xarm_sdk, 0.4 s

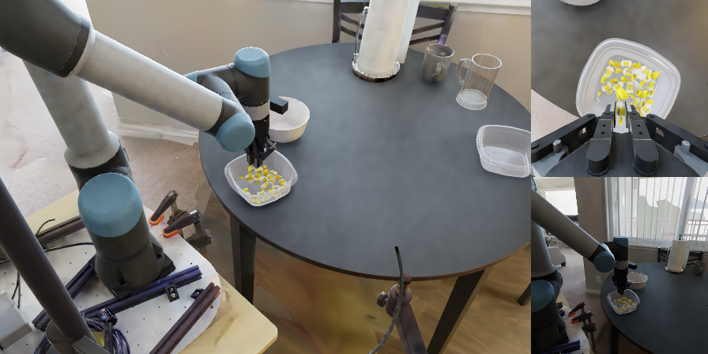R 382 -8 102, 0 0 -100, 17 -99 0, 13. Camera -208 -646 916, 49 50 -71, 71 -70 0
arm.set_servo_cartesian([382.2, -8.0, 101.8, 179.9, -0.1, 9.6])
arm.set_gripper_position(125)

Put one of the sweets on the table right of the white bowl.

arm.set_servo_cartesian([468.6, -119.4, 99.8, 180.3, 0.1, 5.6])
arm.set_gripper_position(0)
